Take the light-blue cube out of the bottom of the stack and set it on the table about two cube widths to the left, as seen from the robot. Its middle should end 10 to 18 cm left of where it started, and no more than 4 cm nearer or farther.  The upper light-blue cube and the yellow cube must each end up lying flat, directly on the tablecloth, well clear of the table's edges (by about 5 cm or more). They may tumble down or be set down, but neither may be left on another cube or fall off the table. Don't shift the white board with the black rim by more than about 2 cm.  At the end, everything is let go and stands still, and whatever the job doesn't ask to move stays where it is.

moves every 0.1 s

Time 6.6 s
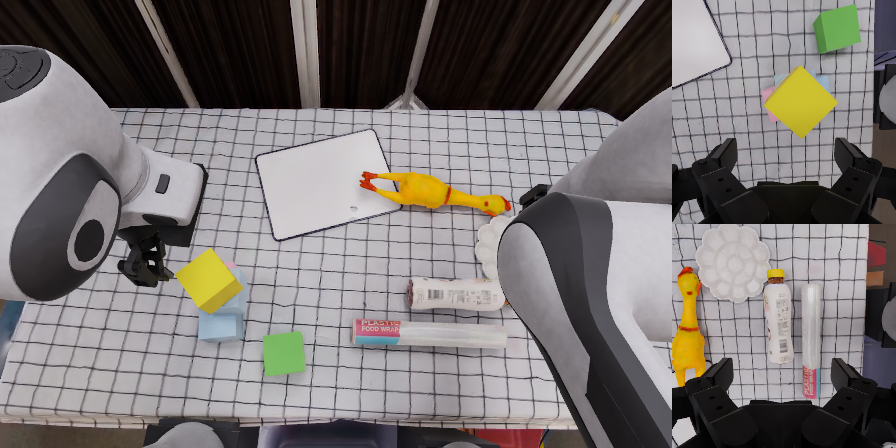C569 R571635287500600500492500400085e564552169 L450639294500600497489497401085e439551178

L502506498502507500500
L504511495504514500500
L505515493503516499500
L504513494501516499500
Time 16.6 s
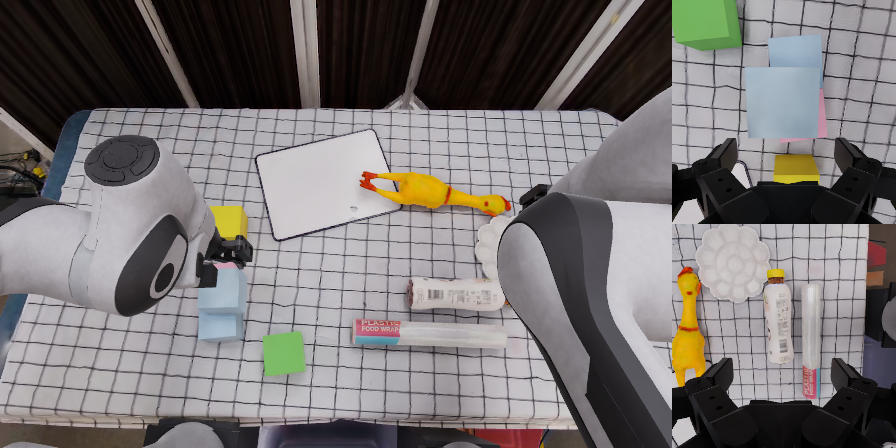C569 R571635287500600500492500400085e564552169 L456670294500600497400500497085e432545198

L501498484499500500500
L500500492
L501502494
L502502492
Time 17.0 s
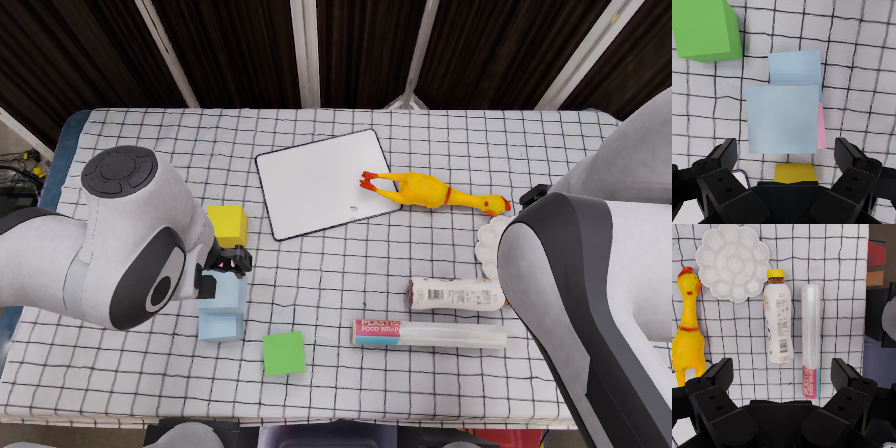C569 R571635287500600500492500400085e564552169 L456670290500600496400500497085e431546194

L502503490
L502502491
L502502493
L502502493
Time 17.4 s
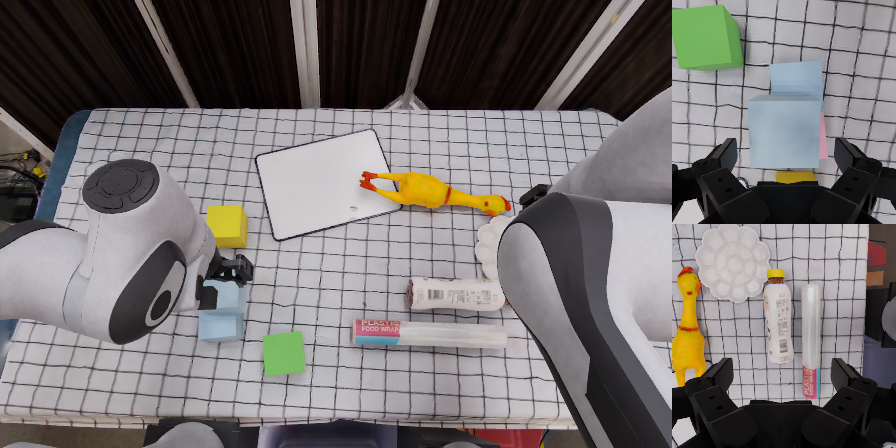C569 R571635287500600500492500400085e564552169 L457671287500600496400500497085e430547191

L502502493
L501501496
hold
hold
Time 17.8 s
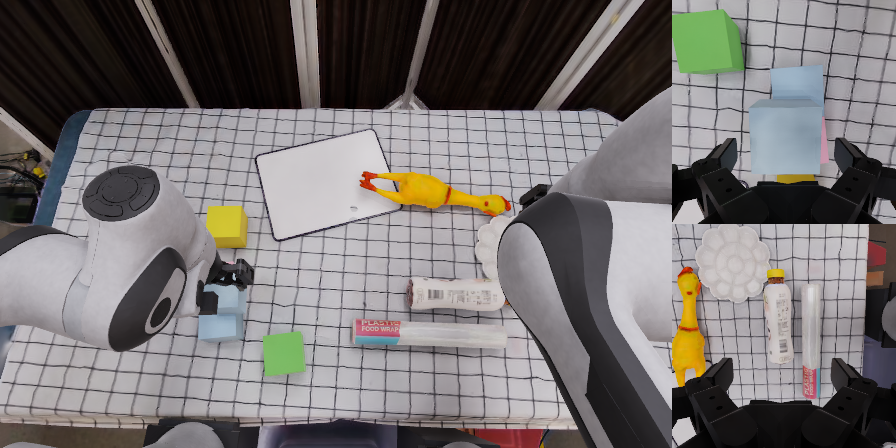C569 R571635287500600500492500400085e564552169 L457671286500600496400500497085e430547191

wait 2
L500509500
L499517500
L499523500
L499522501
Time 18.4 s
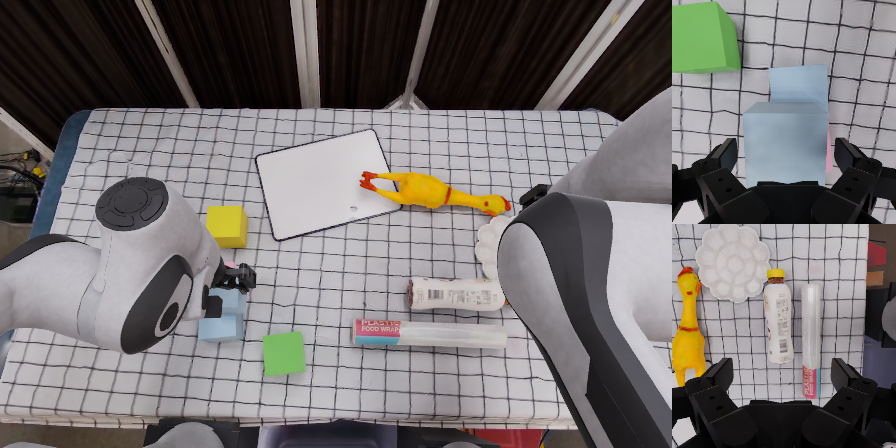C569 R571635287500600500492500400085e564552169 L457678286500600496400500496085e432546196

L500516501
L500514501
L500508501500501500460
L499505501500500500460
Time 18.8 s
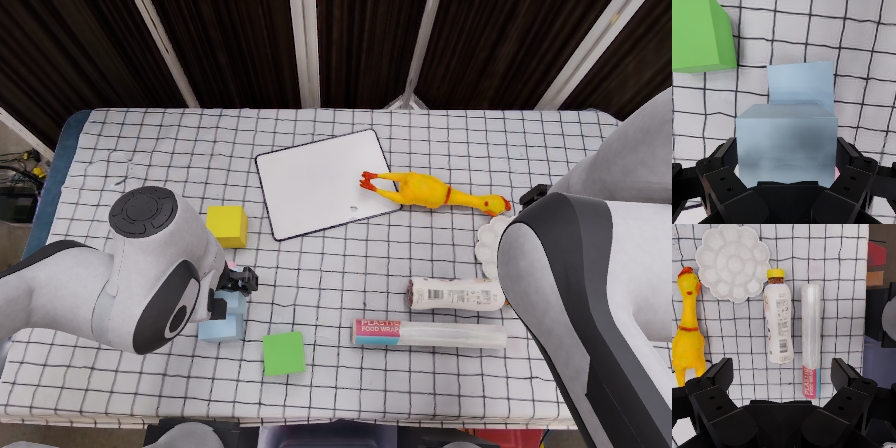C569 R571635287500600500492500400085e564552169 L457683286500600496400500497076e434545202

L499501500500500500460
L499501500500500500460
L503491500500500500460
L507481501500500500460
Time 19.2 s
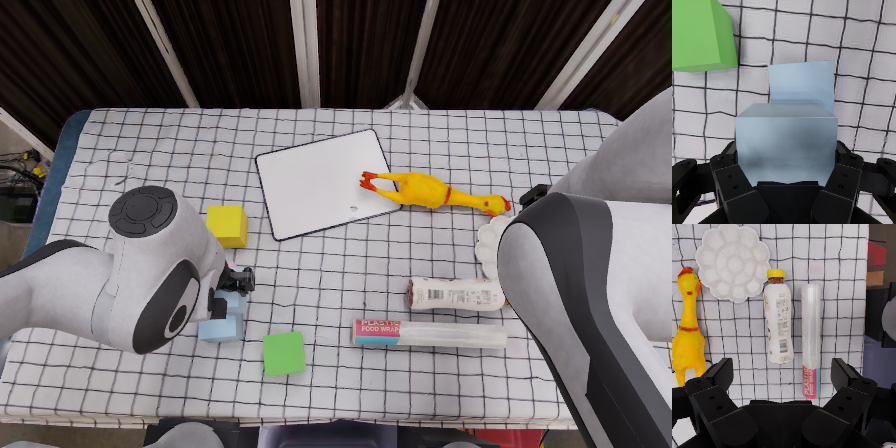C569 R571635287500600500492500400085e564552169 L458681286500600496400500497066e433545201

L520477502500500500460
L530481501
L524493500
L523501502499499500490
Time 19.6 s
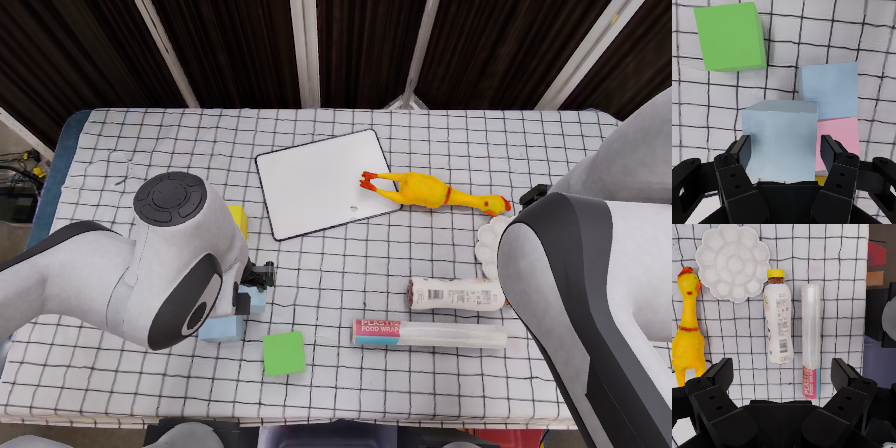C569 R571635287500600500492500400085e564552169 L467675287500600496400500497057e432545198

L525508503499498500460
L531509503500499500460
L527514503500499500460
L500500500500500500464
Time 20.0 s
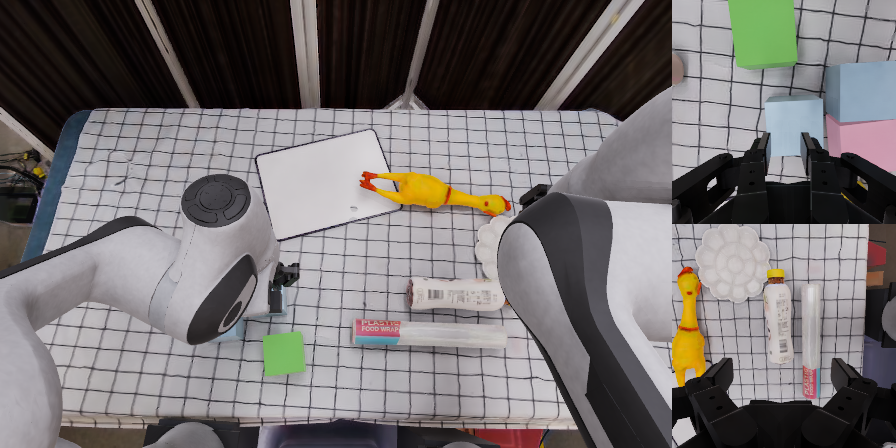C569 R571635287500600500492500400085e564552169 L477679287500600496400500495023e436544206

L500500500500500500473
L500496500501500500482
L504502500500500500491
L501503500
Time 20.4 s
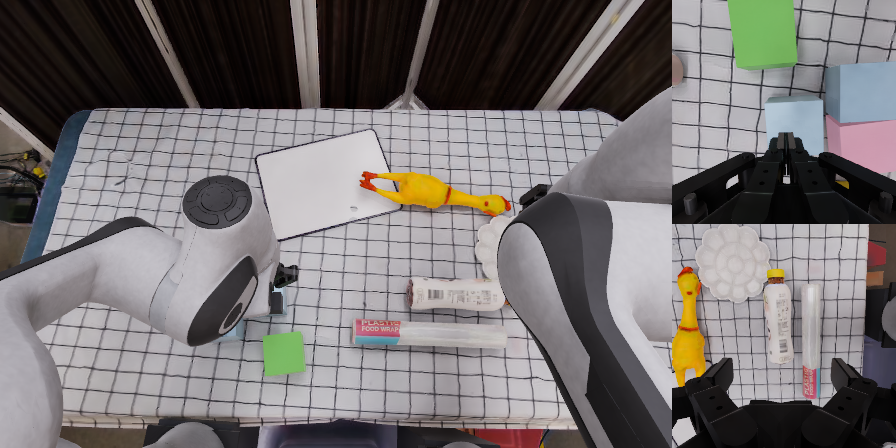C569 R571635287500600500492500400085e564552169 L477678287500600496400500495001e436544206

hold
hold
hold
L499502500500492500540
L498504500500485500540
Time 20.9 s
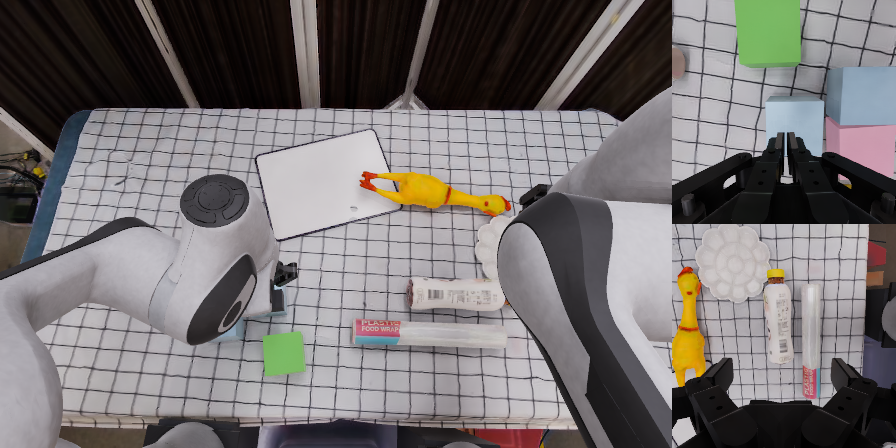C569 R571635287500600500492500400085e564552169 L477678288501600496401500487009e437544206

L498506500501483500540
L499506500501482500540
L500505500501482501540
L500505500500483501540
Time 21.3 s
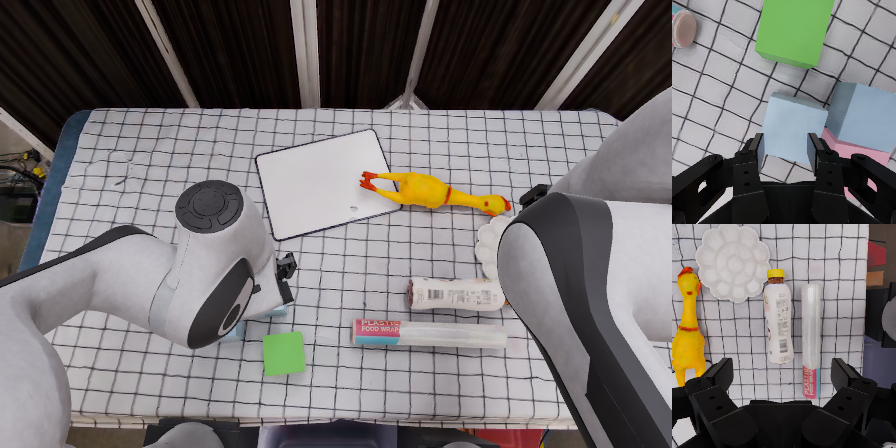C569 R571635287500600500492500400085e564552169 L476680288501600497408500461043e438544206

L500506499500482501540
L499506499501482500537
L499505500501483501529
L500504499501482501520
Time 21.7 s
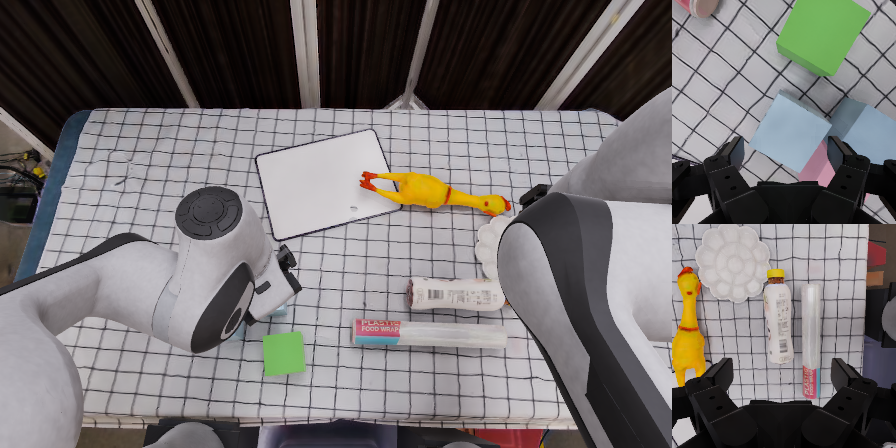C569 R571635287500600500492500400085e564552169 L476682288501600498422500438077e440544207

L500504500500482501512
L500505500500482500500
L499506500500482500500
L500505500501483501500
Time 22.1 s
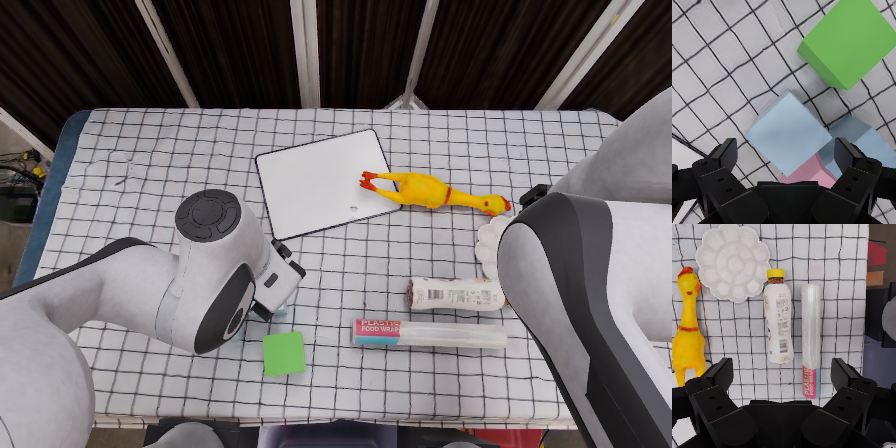C569 R571635287500600500492500400085e564552169 L475684288501600499442500419085e442544208

L500505499501483501500
L500505499501482501500
L499506500500482501500
L499505500500482501500
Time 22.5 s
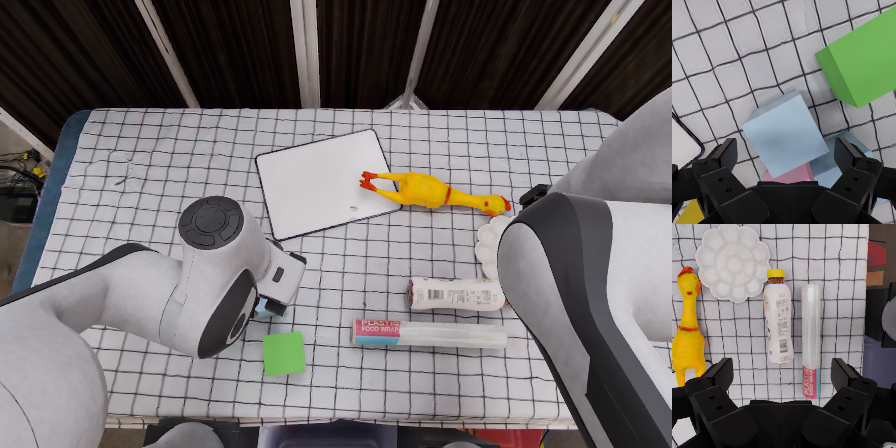C569 R571635287500600500492500400085e564552169 L475686288500600499465499406085e444544209

L500505500500482501500
L500505500500483501500
L500506499500483501500
L499505500501482500500
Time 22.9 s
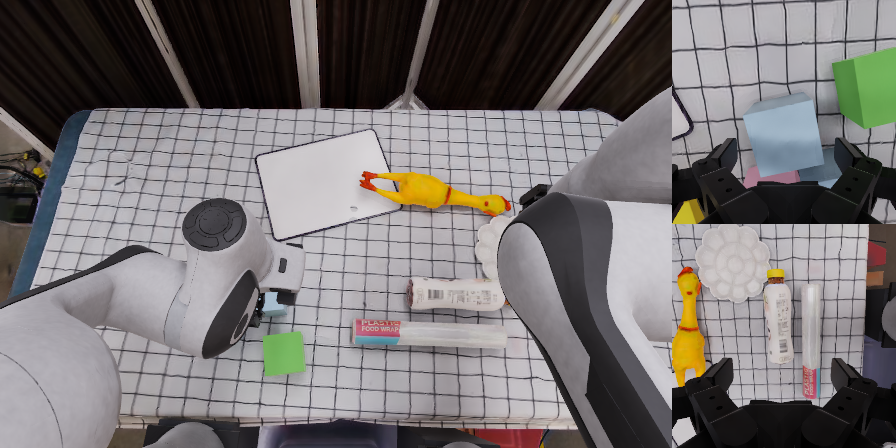C569 R571635287500600500492500400085e564552169 L475687288500600499492499400085e445544211

L499505500501482501500
L498506499500483501500
L500504499500491501500
hold
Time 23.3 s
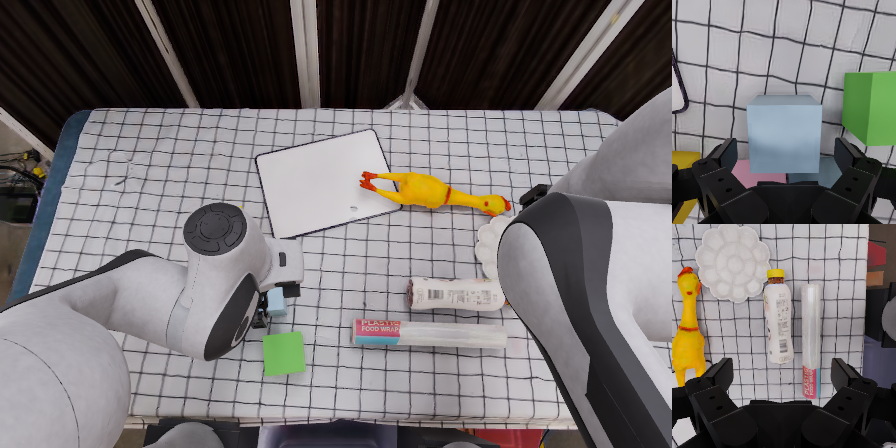C569 R571635287500600500492500400085e564552169 L474689287499600500510500401085e447544212

hold
hold
hold
L500509500
L500518500
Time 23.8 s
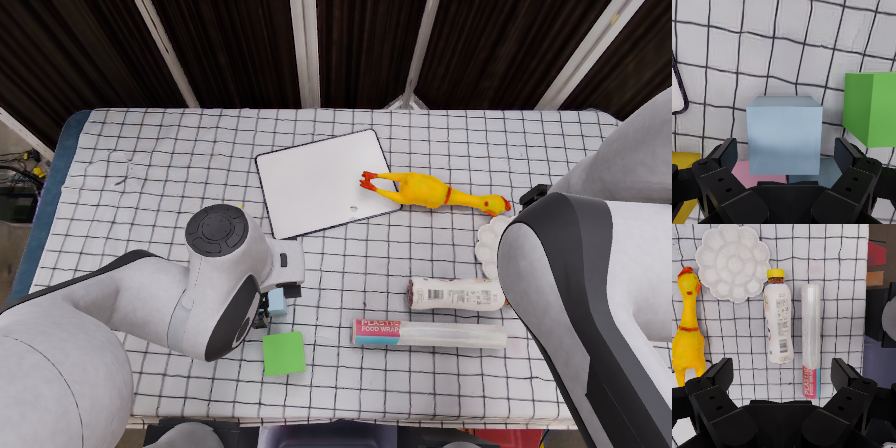C569 R571635287500600500492500400085e564552169 L474691287499600500510500401085e447544214

L500524501
L500522501
L500515502
L501512501
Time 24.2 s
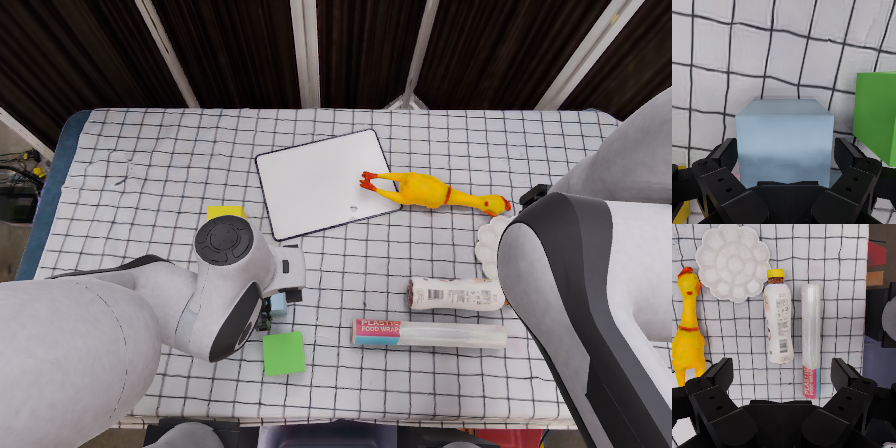C569 R571635287500600500492500400085e564552169 L474699287499600500510500401085e449545225

L501508501500500500460
L501505500500500500460
L500502500500500500460
L500502500500500500460
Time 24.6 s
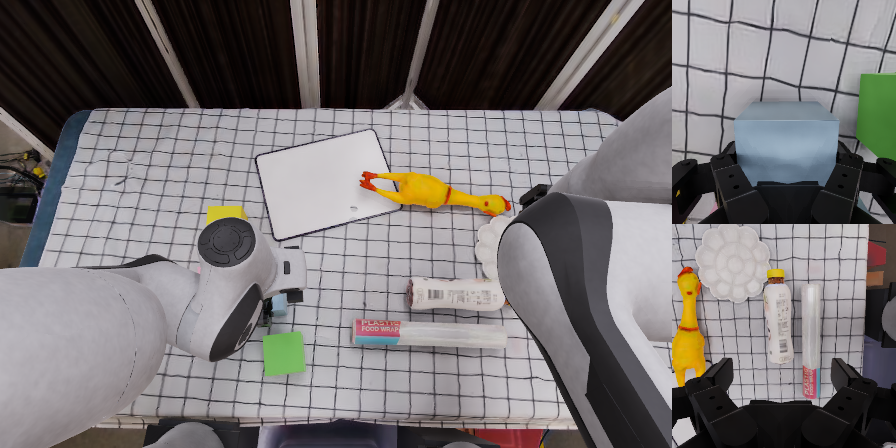C569 R571635287500600500492500400085e564552169 L474700287499600500510500401066e450545227

L500492500500500500460
L501482501500500500460
L503481500500507500460
L505487499499514500490
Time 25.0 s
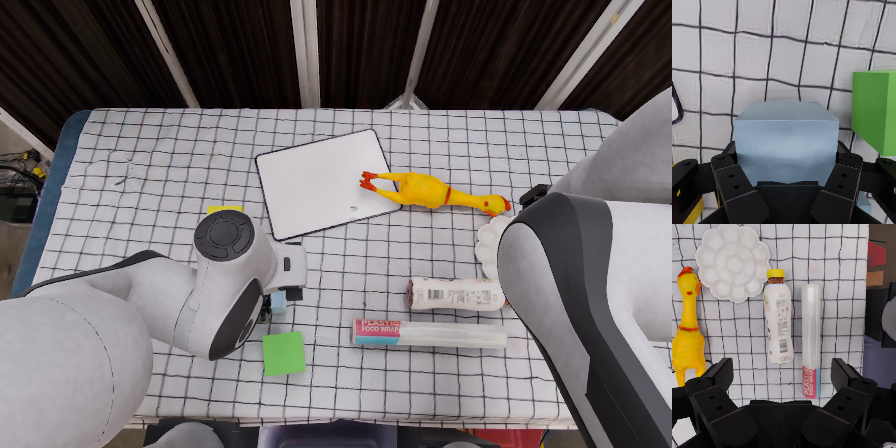C569 R571635287500600500492500400085e564552169 L475694288498600500503500400065e449544220

L505496499499516499490
L504496502499517499490
L505495502500517499490
L505496501500517500490
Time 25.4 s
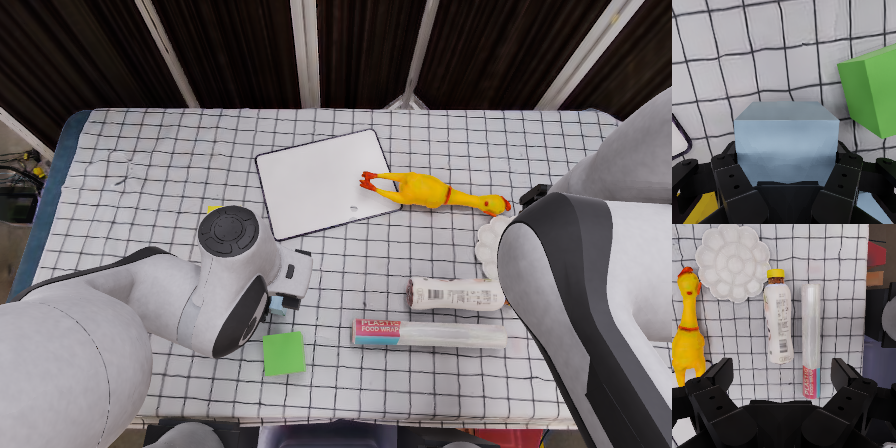C569 R571635287500600500492500400085e564552169 L477693288499600500477500403065e448544219

L505496502500517500490
L505497502499518500490
L506497503499518500490
L506497502499517500490
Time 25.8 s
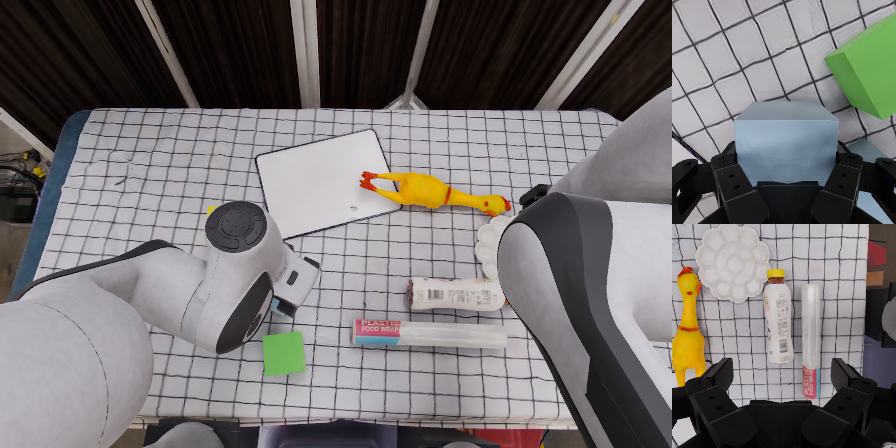C569 R571635287500600500492500400085e564552169 L479691289499600500452500412065e448544218

L504499501500509500490
L504499501500508500490
L505499501500513500490
L505499502500511500490
